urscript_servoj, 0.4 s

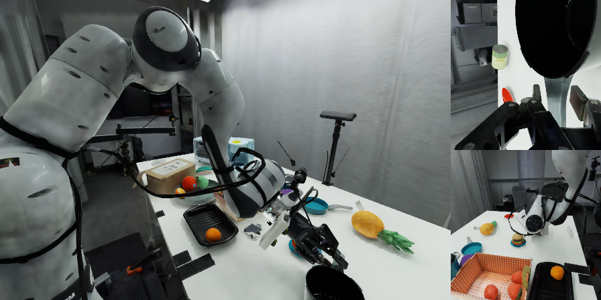R joints 13 37 -25 -121 -88 139 66, 552 -274 69, 17 -85 -50, -5 50 -87, 38. Camera 107 -411 486, 57 78 -26, 80 -60 -3
servoj([0.2259, 0.6479, -0.4450, -2.1083, -1.5323, 2.4204, 1.1497])
rq_move(145)

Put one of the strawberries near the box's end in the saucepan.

servoj([0.2948, 0.5659, -0.4390, -2.1732, -1.4728, 2.3685, 1.1138])
rq_move(146)
